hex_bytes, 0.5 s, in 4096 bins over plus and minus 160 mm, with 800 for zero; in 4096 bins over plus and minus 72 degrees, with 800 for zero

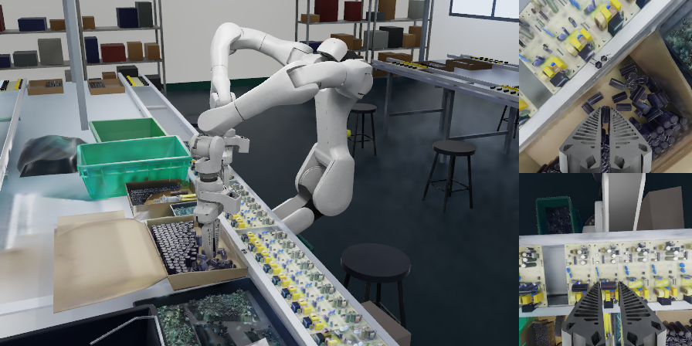R -135 755 1874, -2 100 -3, 31 -2 -95, 40. L -146 790 1461, 0 100 0, -39 0 -92, 17. Camera 826, 0 34 94, 100 0 0

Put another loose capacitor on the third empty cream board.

7F97FD6CE7FD7EF80C8E57DC7AE58683D7C7602E68
